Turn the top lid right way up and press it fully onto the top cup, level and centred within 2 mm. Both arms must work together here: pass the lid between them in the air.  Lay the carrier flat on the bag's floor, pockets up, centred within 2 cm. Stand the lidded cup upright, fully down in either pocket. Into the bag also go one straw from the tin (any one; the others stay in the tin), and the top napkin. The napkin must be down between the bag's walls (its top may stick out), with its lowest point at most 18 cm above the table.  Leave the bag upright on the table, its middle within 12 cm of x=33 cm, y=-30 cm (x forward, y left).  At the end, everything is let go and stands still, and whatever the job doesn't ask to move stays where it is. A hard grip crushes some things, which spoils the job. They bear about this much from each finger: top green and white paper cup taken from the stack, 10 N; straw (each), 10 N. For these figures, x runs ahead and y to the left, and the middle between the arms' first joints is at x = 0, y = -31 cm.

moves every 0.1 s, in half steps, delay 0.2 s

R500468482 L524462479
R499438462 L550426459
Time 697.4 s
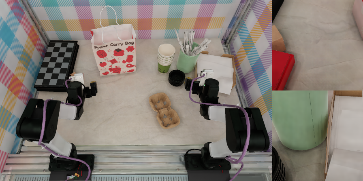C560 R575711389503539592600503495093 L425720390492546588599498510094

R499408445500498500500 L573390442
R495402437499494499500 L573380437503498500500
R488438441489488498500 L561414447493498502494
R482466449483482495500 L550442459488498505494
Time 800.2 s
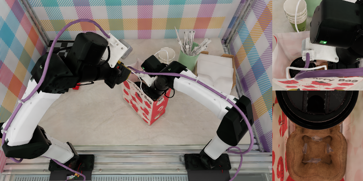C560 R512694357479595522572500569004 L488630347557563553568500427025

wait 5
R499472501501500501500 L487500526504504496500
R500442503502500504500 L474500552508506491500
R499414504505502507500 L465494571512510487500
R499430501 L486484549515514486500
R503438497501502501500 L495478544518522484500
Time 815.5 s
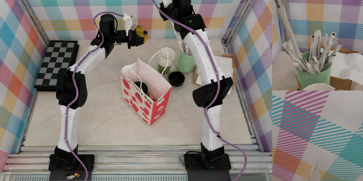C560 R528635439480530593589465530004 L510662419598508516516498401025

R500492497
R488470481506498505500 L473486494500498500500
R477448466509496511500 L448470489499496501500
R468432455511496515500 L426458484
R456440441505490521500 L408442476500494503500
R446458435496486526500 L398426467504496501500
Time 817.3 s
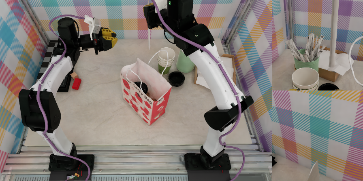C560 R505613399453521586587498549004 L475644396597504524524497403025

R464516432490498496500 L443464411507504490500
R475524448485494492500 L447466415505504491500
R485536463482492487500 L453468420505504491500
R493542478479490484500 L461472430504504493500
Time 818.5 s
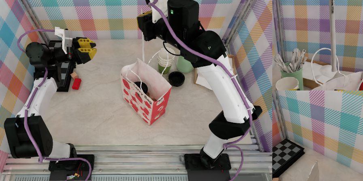C560 R500605379441523577580501560004 L460634374598494521521500402025

R470574500478482477500 L491506489
R475570507481486480500 L492504490
R479574511481490480500 L497500492
R482566516485494481500
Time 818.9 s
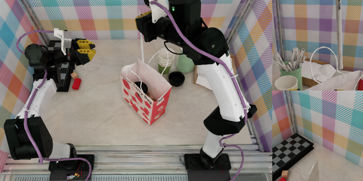C560 R498606376436528572575501566004 L459635373597494522522499402025

R483560519488496484500
R483560519488496484500
R484554518488496486500
R488544513491498489500
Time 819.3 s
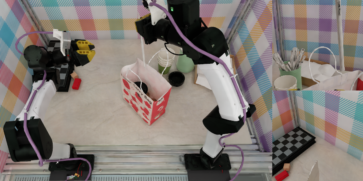C560 R498608376436532570574500567004 L459635372597494522522499402026

R493522505494498495500
hold
R501492499
R501490499
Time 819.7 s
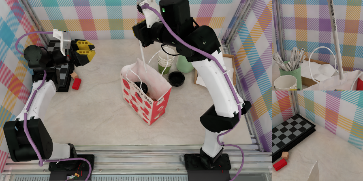C560 R496615378437539567573500568004 L459635372597494522522499402026

R501490499
R501492501
R500492500
R500492500
R500492500
R500492500
R500492500
R500492500
R500492500
R500492500
R500494500
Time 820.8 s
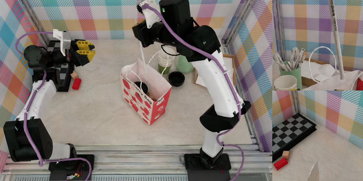C560 R496615378437539567573500568004 L459635372597494522522499402026

hold
hold
hold
hold
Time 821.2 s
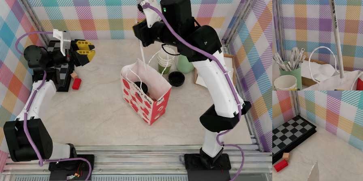C560 R496613377437538568573500568004 L459635372597494522522499402026

R507532495497500497500
R514560488494502495500
R524576476493502493500
R530550470499500499500
R531534469504500504500
R530538470503502503500
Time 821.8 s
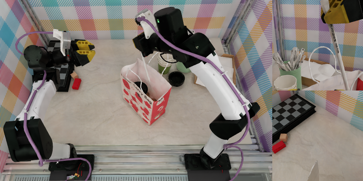C560 R497631376441549563573500568004 L459635372597494522522499402026

R523554478500502500500
R515562486499502499500
R510570492497502497500
R506570497496500496500
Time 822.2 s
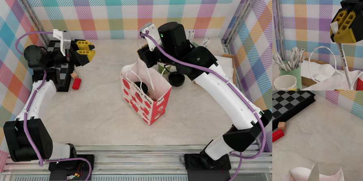C560 R500641372442552562573500568004 L459635372597494522522498402026

R503568500496500496500
R500566500497502497500
R500570500497502497500
R500572500497502497500
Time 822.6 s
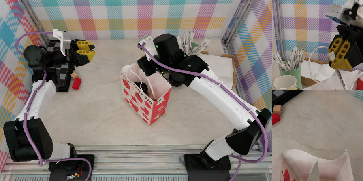C560 R500656373444558560573500568004 L459635372597494522522498402026

R500564500497502497500
R500564497
R501572496499502499500
R503556494
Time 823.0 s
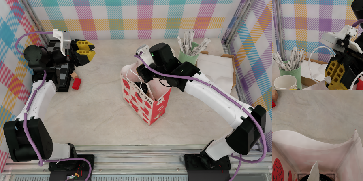C560 R499669374446561558573500568004 L459635372597494522522498402026

R504546493
R501538496501502501500
R504548493
R505532491
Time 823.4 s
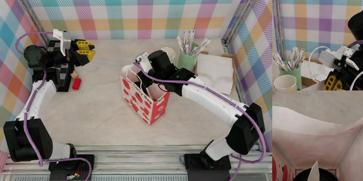C560 R499679374447563557573500569004 L459635372597494522522498402026

R505534488
R510546482493500496500
R512556478490500493500
R513564477487500491500
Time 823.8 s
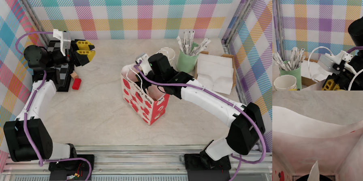C560 R498679376445558561574499568004 L459635372597494522522498402026

R514572475485500489500
R514580472482500487500
R515584471481500485500
R515588468479500484500
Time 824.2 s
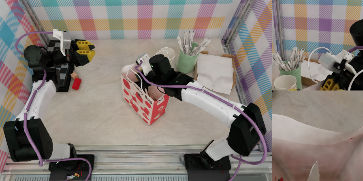C560 R498678376444554563574498567004 L459635372597494522522498402026

R517590467477498484500
R515592465475498483500
R517592464474498482500
R517594464474498482500
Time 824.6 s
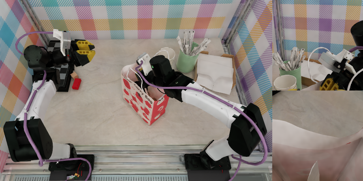C560 R498678377444552565574497567004 L459635372597494522522498402026

R517594464474498482511
R517594464472498480511
R518594462472498480507
R518594462472498480500
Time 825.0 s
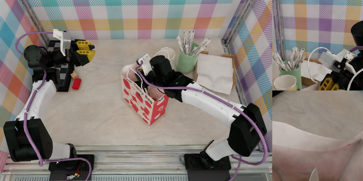C560 R498678377444551565574497567014 L459635372597494522522498402026

R518594462472498480500
R518594462472498480500
R518594462472498480500
R518594462472498480500
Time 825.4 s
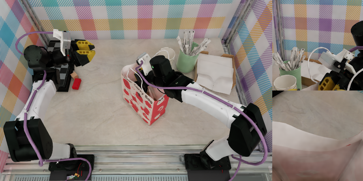C560 R498678377444551565574497567015 L459635372597494522522498402026

R518594462472498480500
R518594462472498480500
R518594462472498480500
R518594462472498480500
R518594462472498480500
R518594462472498480500
R511556475482498487500
R505518488491500495500
R508482488490500493500
R511446485487500491500
R522418469475498483500
R534416450465498474500
